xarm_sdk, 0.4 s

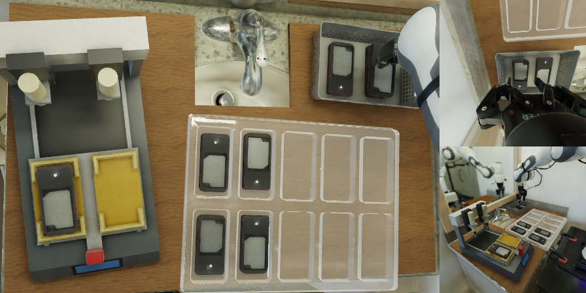R 683 -290 97, 0 -4 -100, 5 100 -4, 69. Camera 435 236 868, 8 -23 -97, 6 -97 23
arm.set_servo_cartesian([683.3, -290.2, 96.7, -177.6, 0.0, 176.9])
arm.set_gripper_position(672)

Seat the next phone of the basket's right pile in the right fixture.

arm.set_servo_cartesian([689.2, -294.5, 87.8, -180.0, -0.3, 177.4])
arm.set_gripper_position(670)
